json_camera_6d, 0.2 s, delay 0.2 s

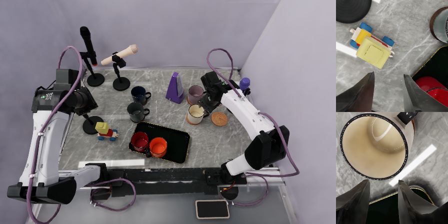R 185 -22 821, 11 15 98, 62 76 -19, 30. L -328 -20 674, -19 -6 98, 88 -45 15, 30. Camera 858, 2 -51 -86
{"right": {"position": [0.185, -0.022, 0.821], "rotation": [0.777, -0.630, 0.010, 0.620, 0.762, -0.186], "gripper": 0.030}, "left": {"position": [-0.328, -0.020, 0.674], "rotation": [-0.433, -0.890, -0.141, 0.880, -0.451, 0.147], "gripper": 0.030}}

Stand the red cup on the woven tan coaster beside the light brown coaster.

{"right": {"position": [0.144, -0.010, 0.811], "rotation": [0.596, -0.792, 0.129, 0.801, 0.576, -0.163], "gripper": 0.030}, "left": {"position": [-0.366, 0.013, 0.638], "rotation": [-0.203, -0.955, -0.215, 0.958, -0.239, 0.157], "gripper": 0.030}}
